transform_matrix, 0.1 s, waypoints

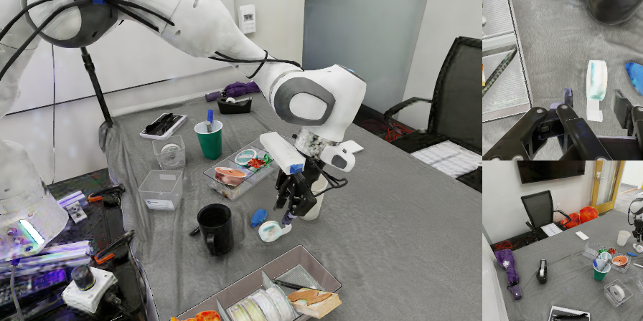R 538 -285 94, -42 3 -91, 16 99 -4, 46. Camera 244 -727 617, 34 75 -57, 89 -45 -6
matrix: -0.895 0.163 -0.416 0.538 0.163 0.986 0.035 -0.285 0.415 -0.037 -0.909 0.094; gripper: 0.046

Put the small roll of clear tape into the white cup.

matrix: -0.896 0.181 -0.405 0.542 0.165 0.983 0.075 -0.279 0.412 0.001 -0.911 0.092
